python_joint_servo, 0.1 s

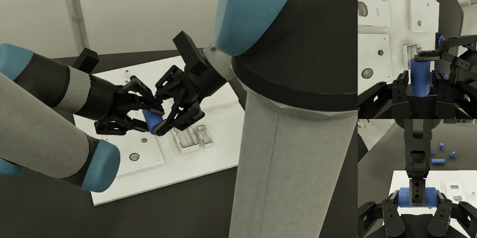R joints -195 -80 124 -109 -45 -124, 440 -49 115, -11 76 -64, 99 15 0, 56. L joints -212 -70 133 -190 -126 -52, 439 -36 119, 10 -76 -64, 9 -64 76, 39. Camera -126 4 716, 67 -12 -73, -17 -98 0
right.servo_j([-3.397, -1.392, 2.159, -1.898, -0.789, -2.161])
right.gripper.move(0.056)
left.servo_j([-3.698, -1.215, 2.320, -3.320, -2.200, -0.915])
left.gripper.move(0.039)

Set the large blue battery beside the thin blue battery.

right.gripper.move(0.016)
left.servo_j([-3.700, -1.215, 2.322, -3.332, -2.192, -0.919])
left.gripper.move(0.031)
